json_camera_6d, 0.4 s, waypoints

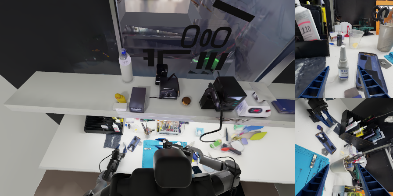R 81 391 1073, -80 -6 59, -4 -99 -15, 60. L -243 471 1207, 26 -62 74, 97 18 -18, 57. Camera 1303, 1 -64 -77
{"right": {"position": [0.081, 0.391, 1.073], "rotation": [-0.596, 0.147, -0.790, -0.039, -0.987, -0.154], "gripper": 0.060}, "left": {"position": [-0.243, 0.471, 1.207], "rotation": [0.026, -0.763, -0.646, 0.966, 0.185, -0.179], "gripper": 0.057}}

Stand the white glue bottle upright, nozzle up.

{"done": true}
